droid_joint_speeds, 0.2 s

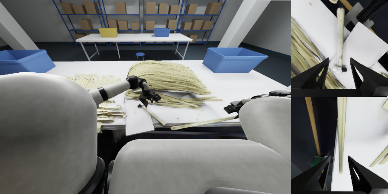R joints -12 91 -22 -85 -16 -25 -58, 385 -567 81, 0 -9 -100, 99 16 -1, 49. L joints -42 38 -52 -107 -22 4 -86, 457 34 114, -18 -19 -97, -71 70 -1, 59. Torso joints 638. Base. Camera 66 62 586, 70 0 -71, 0 -100 0

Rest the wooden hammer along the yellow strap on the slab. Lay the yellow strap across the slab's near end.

[0.07, -0.30, 0.21, 0.26, -0.28, -0.07, 0.00, 0.58, 0.04, -0.05, 0.07, 0.30, -0.06, -0.25, 0.06, 0.34, 0.000, 0.000, 0.000, 0.00]
